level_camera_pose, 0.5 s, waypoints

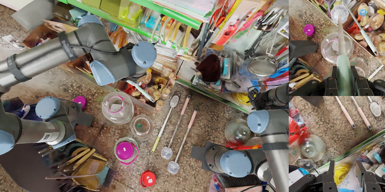R 547 866 168, -1 100 0, -53 0 85, 35. L -74 757 269, -25 96 9, 94 22 25, 23. Camera 1509, 0 97 24, 100 0 0
R637716292499600500447500585035 L481689317475596509594522525023

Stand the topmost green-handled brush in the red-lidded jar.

L483684304478597491589516457000
